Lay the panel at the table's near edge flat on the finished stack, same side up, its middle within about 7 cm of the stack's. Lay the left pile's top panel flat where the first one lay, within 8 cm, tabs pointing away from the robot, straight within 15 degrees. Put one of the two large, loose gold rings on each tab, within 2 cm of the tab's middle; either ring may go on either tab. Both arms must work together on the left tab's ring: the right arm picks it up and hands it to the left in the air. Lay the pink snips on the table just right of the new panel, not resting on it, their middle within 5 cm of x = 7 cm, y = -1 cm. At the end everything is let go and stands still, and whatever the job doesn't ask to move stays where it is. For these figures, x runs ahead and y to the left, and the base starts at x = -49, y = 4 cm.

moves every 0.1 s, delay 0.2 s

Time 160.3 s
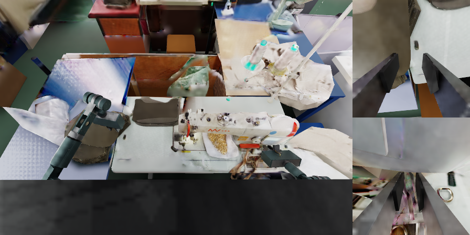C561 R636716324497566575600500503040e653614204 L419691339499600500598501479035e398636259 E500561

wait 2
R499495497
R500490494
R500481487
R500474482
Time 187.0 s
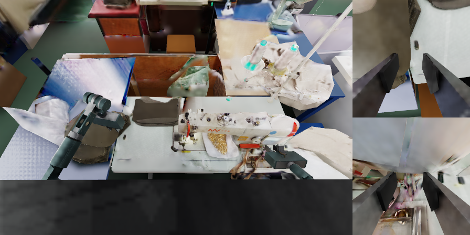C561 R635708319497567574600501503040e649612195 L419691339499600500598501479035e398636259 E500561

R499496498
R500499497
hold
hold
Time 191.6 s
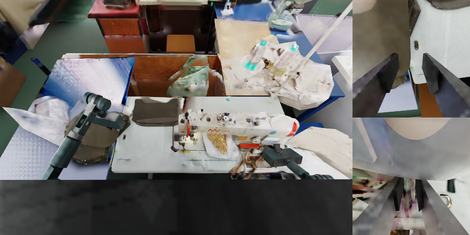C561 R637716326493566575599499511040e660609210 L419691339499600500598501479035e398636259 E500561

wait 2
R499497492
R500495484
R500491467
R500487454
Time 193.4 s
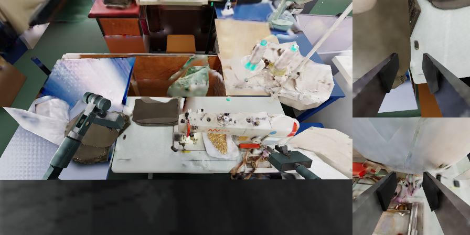C561 R636705319491566574599501511040e662602199 L419691339499600500598501479035e398636259 E500561

R500500493
R500500486
R500502474
R500505466
R499512481499505500500
R500516500499508500500e464527484
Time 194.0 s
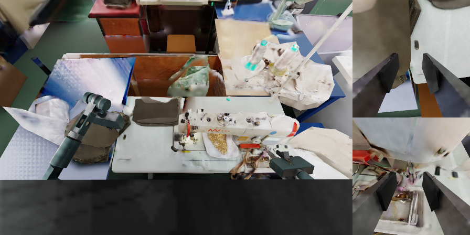C561 R637706308492567574599501510040e659602195 L419691339499600500598501479035e398636259 E500561

R499508521501506500500
R499503532
R500503535e501517524
R500506533e505514527
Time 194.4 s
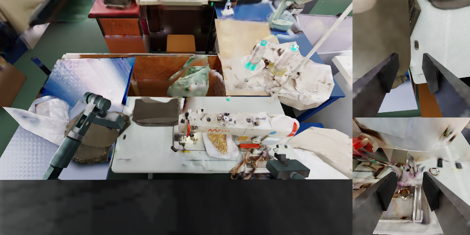C561 R635710314497567574600501504040e652608193 L419691339499600500598501479035e398636259 E500561

R500509523
R500512514
R499510508
R499507506
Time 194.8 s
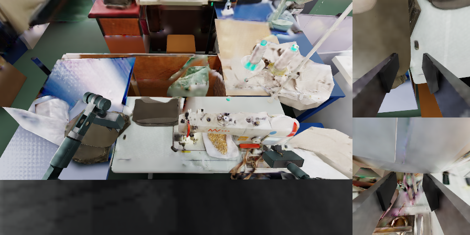C561 R636714324497567575600500503040e652613201 L419691339499600500598501479035e398636259 E500561

R500504503500500500461
R500501502500500500461
R500500500500500500483
hold
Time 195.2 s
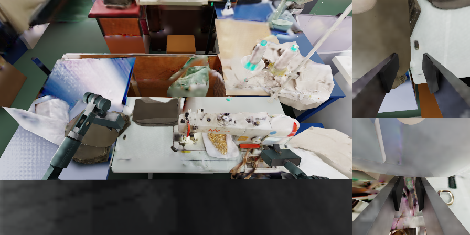C561 R636716325497567575600500503009e652615204 L419691339499600500598501479035e398636259 E500561

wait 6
R500500501500500500539
R500500500500500500539
R500500500500500500522
hold
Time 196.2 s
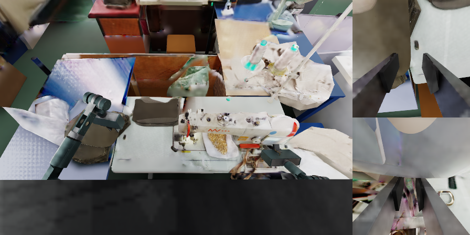C561 R636716325497567575600500503040e652615204 L419691339499600500598501479035e398636259 E500561

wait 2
R500495497
R500490493
R500481487
R500474482e504483476
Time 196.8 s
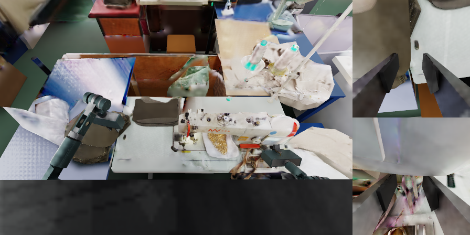C561 R636714324498567574600500503040e652613201 L419691339499600500598501479035e398636259 E500561

R500479485500499501500e505484482
R501486491
R501495494
R501499497
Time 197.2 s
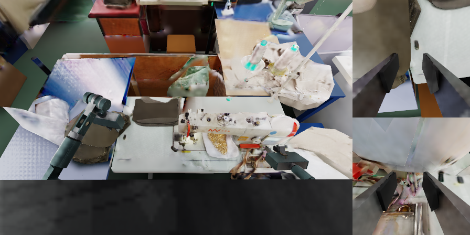C561 R636706319496567574600501504040e653609195 L419691339499600500598501479035e398636259 E500561

hold
hold
hold
R500505505
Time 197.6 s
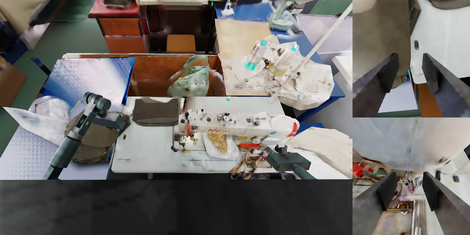C561 R636706318496567574600501504040e652609195 L419691339499600500598501479035e398636259 E500561

R499510509500501499500
R499516514e488518512
R499521517500502500500
R499518515
R498512512e503507517
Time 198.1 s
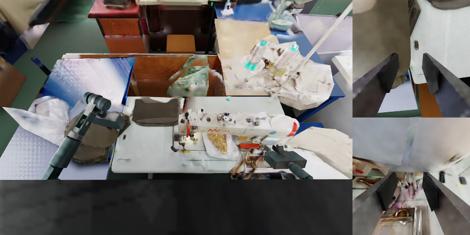C561 R636711321497567574600500503040e650612197 L419691339499600500598501479035e398636259 E500561

R499509508e506502514
R500507507
R500504503500499500461
R500500501500500500461
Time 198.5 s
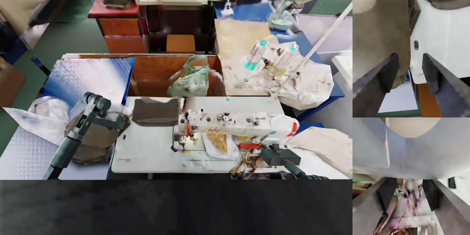C561 R635716326498567574600501502040e650616203 L419691339499600500598501479035e398636259 E500561

R500500501500500500477e497502499
hold
hold
hold
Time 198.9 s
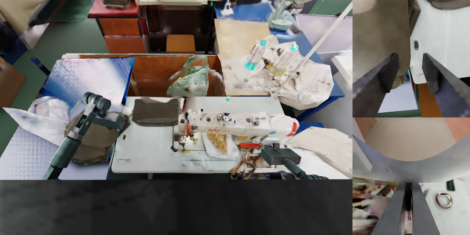C561 R637716327499566575600500502000e650616204 L419691339499600500598501479035e398636259 E500561

hold
hold
hold
hold
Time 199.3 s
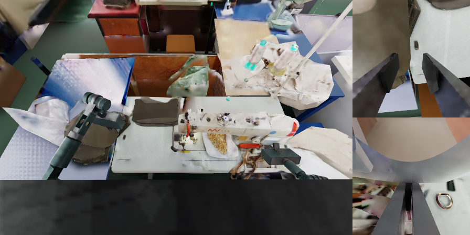C561 R637716327499566575600500502000e650616204 L419691339499600500598501479035e398636259 E500561

hold
R500500500500500500539
R500500500500500500539
R500500500500500500527
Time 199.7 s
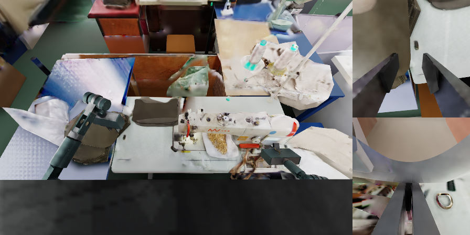C561 R636716327498566575600500503013e650616204 L419691339499600500598501479035e398636259 E500561

R500500500
hold
hold
R500501499
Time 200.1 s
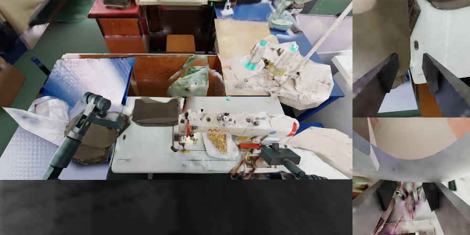C561 R636716327498567575600500503040e650616204 L419691339499600500598501479035e398636259 E500561

R500502497
R499503498
R498503500
R499502501500500500461
R500501501500500500461
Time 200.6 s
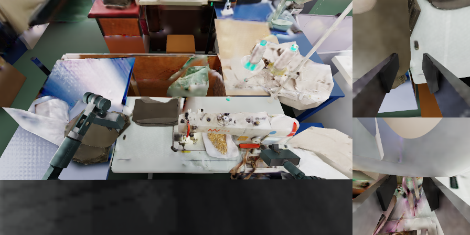C561 R636717325498567575600500503040e650616204 L419691339499600500598501479035e398636259 E500561

R500500500500500500475
R500500500500500500476
R500500501500500500476
hold
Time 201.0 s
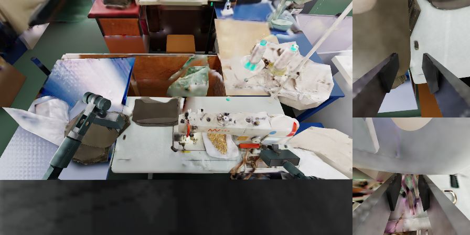C561 R636717326498566575600500503026e650616203 L419691339499600500598501479035e398636259 E500561

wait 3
R500496496
R500492491
R499491479
R499490471
R492488466
R486484465500499500490
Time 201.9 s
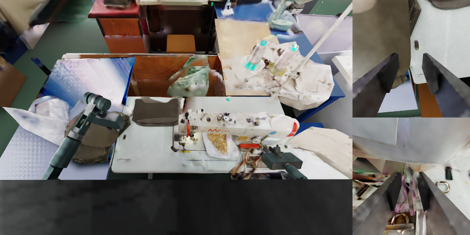C561 R635714317498567574600500503026e648613196 L419691339499600500598501479035e398636259 E500561

R469486472500497500490e481491470
R454490481499496500490
R443494491500497501490
R439498498500497501490
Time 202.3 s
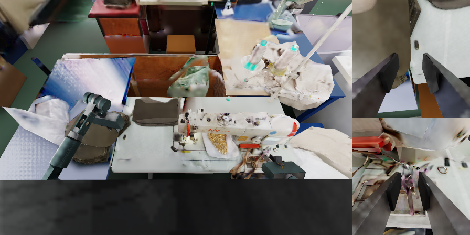C561 R623708306495567574600500507026e640610185 L419691339499600500598501479035e398636259 E500561

R437500501500497501490
R437499502501497501490
R436499501500497501490
R436499501500497501490
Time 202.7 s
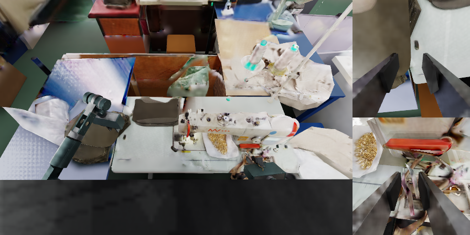C561 R597708305491567574599500512026e619615179 L419691339499600500598501479035e398636259 E500561

R437499501500497501490
R437499501500497501490
R436499502500497501490
R436500501500496501490
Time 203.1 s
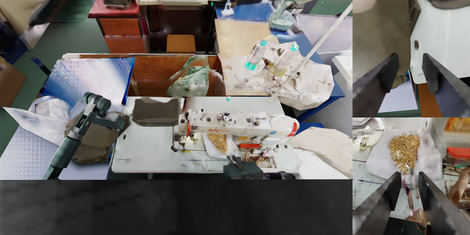C561 R571707305487567573598500518026e598617179 L419691339499600500598501479035e398636259 E500561

R436500501500497501490
R436500501500497501490
R436501502500497501490
R437504501500496501490
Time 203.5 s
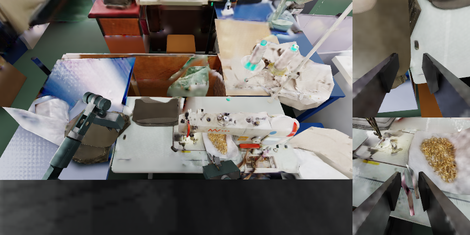C561 R544708305483567573597500523026e578616182 L419691339499600500598501479035e398636259 E500561

R445506502500497501490
R454509502500497500490
R472514502
R489518501
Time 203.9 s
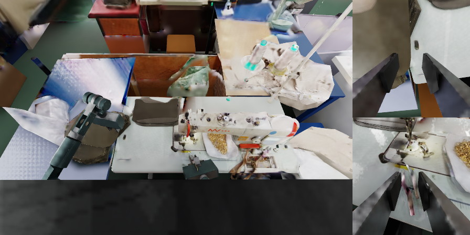C561 R521711306479567572596500528026e565615187 L419691339499600500598501479035e398636259 E500561

R498515500
R499511500
R500506501500500500517
R500502500500500500517
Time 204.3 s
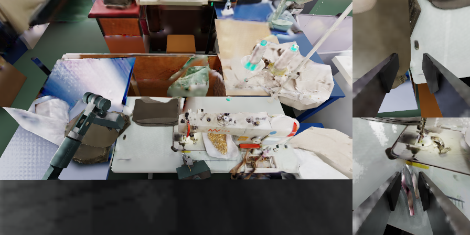C561 R517716306478566572596500529026e563617191 L419691339499600500598501479035e398636259 E500561

R500500500500500500510
hold
hold
hold
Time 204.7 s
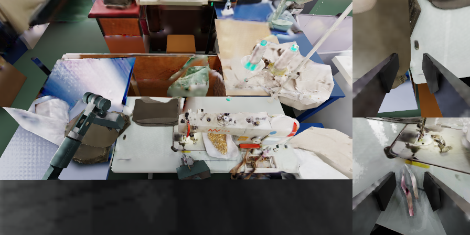C561 R517717306478566572596500529043e563617191 L419691339499600500598501479035e398636259 E500561

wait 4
R500493499
R501487499
R511480499500501500500
R519475500499502500500
R536484503498503500500
R551495506497504500500
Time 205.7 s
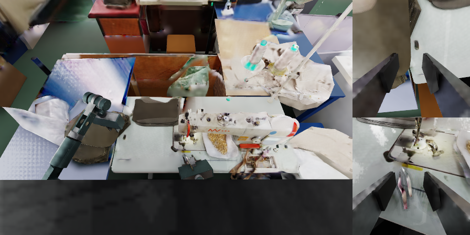C561 R522710306479567571596501527043e565615187 L419691339499600500598501479035e398636259 E500561

R560499506496504499500
R561499505496505498500
R562499503497505498500 L499506501
R561500501497505499500e538511495 L499513501501501499500
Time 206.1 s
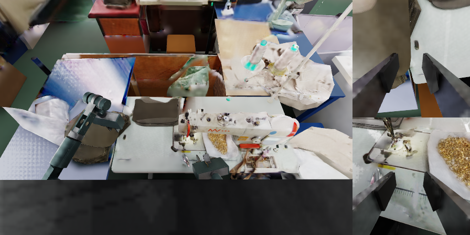C561 R544708308484571569598502521043e572616184 L419691339499600500598501479035e398636258 E500561

R562500501496504499500e542511496 L498521500
R562500501496504498500 L497528499500501500500
R562499501497505498500 L498525499
R562500500497505499500e537506500 L499519499
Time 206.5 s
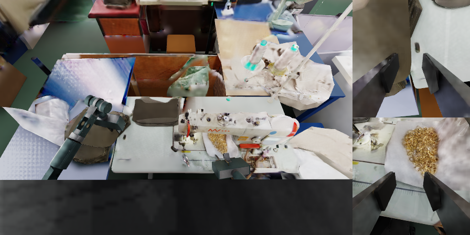C561 R570709308490576565599502513043e586619182 L419699340500600502597500478035e397637257 E500561

R563500500497504499500 L499512500
R563500500496504499500 L499508499
R562499498496504498495 L500504500500500500465
R562498497497504498495 L500502500499500500465
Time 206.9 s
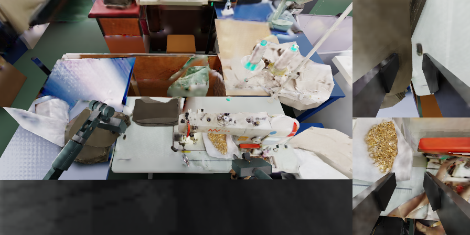C561 R596709307494579561600503506043e601621182 L418705340500600501597501477035e397637257 E500561

R560498493498503499500 L500501500500500500486
R558498490 L500500500500500500492
R546503492499501499500 L500499500500500500492
R534507495e523495503 L500500500500500500492
